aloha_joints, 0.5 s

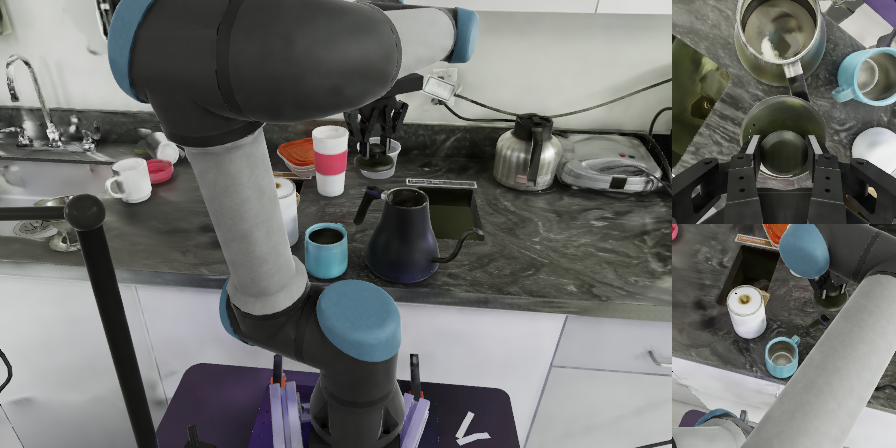R joints -199 -103 111 -97 -90 126, 413 -1 217, -1 0 -100, -57 82 0, 35. Camera -526 -22 635, 84 9 -54, 10 -99 0
[-3.473, -1.795, 1.931, -1.700, -1.574, 2.206, 0.42]

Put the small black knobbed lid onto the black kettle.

[-3.529, -1.847, 1.965, -1.685, -1.574, 2.152, 0.00]
